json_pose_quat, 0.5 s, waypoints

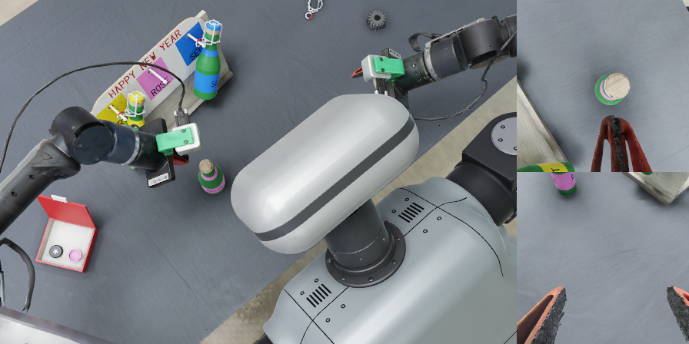R 243 -270 197, 41 58 -70, 81 -59 -1, 68. L 356 77 217, -23 -42 -88, -89 46 1, 0. Camera 90 121 1064, 18 -15 -97, -64 -76 0
{"right": {"position": [0.243, -0.270, 0.197], "rotation": [0.178, -0.823, -0.418, -0.341], "gripper": 0.068}, "left": {"position": [0.356, 0.077, 0.217], "rotation": [0.215, 0.504, -0.827, 0.123], "gripper": 0.000}}

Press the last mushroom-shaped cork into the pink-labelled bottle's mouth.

{"right": {"rotation": [0.178, -0.823, -0.417, -0.341]}, "left": {"position": [0.334, 0.048, 0.211], "rotation": [0.092, 0.490, -0.865, 0.054]}}
